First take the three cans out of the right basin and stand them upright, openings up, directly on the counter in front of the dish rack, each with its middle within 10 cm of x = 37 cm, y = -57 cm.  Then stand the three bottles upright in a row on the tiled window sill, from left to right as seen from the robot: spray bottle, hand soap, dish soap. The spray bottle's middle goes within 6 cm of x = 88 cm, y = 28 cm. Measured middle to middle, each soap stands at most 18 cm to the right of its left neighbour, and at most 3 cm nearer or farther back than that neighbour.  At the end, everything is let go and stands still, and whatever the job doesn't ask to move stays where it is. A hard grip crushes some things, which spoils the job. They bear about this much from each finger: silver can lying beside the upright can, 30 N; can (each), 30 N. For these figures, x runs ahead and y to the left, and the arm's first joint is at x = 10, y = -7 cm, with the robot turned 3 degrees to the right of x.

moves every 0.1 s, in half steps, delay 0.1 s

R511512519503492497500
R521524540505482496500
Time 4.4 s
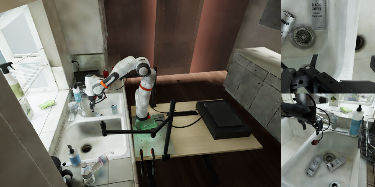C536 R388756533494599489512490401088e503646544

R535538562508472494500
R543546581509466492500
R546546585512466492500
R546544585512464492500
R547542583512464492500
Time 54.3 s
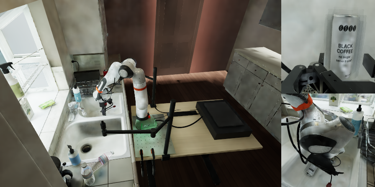C536 R405800553507592462514462409068e473652547

R507504481
R506504482
R507502481
R507502481
R508502485
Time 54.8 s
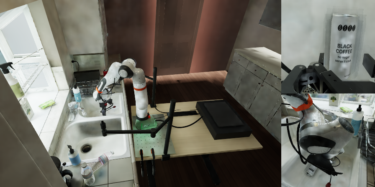C536 R405801552507592461514461409068e472652547

R505500490
R502498496
R500496500
R500496500
R500496500
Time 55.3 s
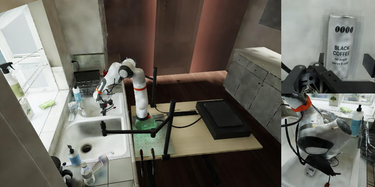C536 R406802550507592461515460410068e472652546

R500496500
R500496500
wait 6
R502506499
R502510496499502498500
R502516493
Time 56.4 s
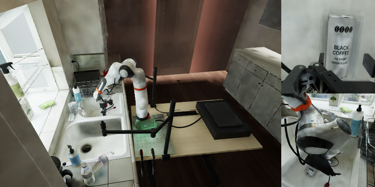C536 R406801550506592460515460410068e473651546

R502516496
R500520497
R500524497502502499500
R499528496
R500532494
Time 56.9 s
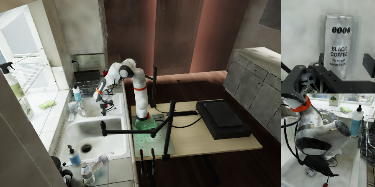C536 R407802548505591459513459410068e473652546

R502532496
R500532497
R499532496502500499500
R499532496
R499532496
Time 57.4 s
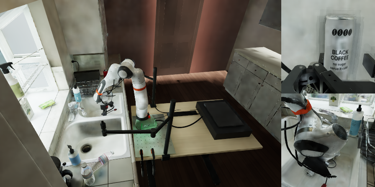C536 R407806547505591459512459410068e470653546

R499532496
R499532496
R498532494
R498532494
R498532494
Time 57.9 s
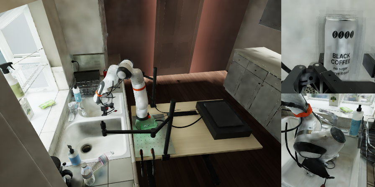C536 R408809546504591459512459410068e467654545

R496532495
R496532495
R495532497
R493532495
R493534495
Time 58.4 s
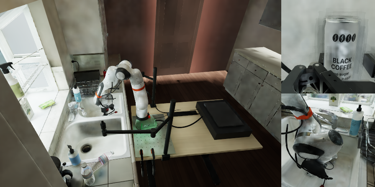C536 R409812544505591459512459409068e465655544

R490532495
R490532495
R491534492
R491534489
R492530488
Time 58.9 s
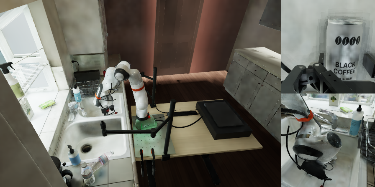C536 R409815544504592460512460409068e462656544

R492526488
R492520488
R492518488
R492516488
R492516488497498497489
